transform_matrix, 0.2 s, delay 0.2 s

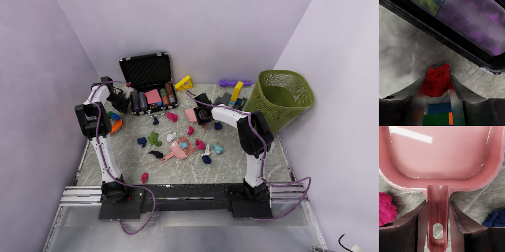R 403 -94 40, 49 13 -87, 32 -95 4, 26. L 501 390 25, 30 -28 -91, -68 -73 0, 30. Camera -122 7 858, 52 -3 -86, -2 -100 2
right matrix: 0.815 0.317 0.485 0.403 0.294 -0.948 0.125 -0.094 0.499 0.040 -0.865 0.040; gripper: 0.026
left matrix: 0.670 -0.680 0.298 0.501 -0.621 -0.733 -0.278 0.390 0.407 0.001 -0.913 0.025; gripper: 0.030

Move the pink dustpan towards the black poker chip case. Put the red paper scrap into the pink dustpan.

right matrix: 0.789 0.328 0.520 0.410 0.279 -0.945 0.173 -0.085 0.548 0.009 -0.836 0.039; gripper: 0.000
left matrix: 0.671 -0.679 0.297 0.501 -0.620 -0.734 -0.276 0.390 0.406 0.001 -0.914 0.024; gripper: 0.000
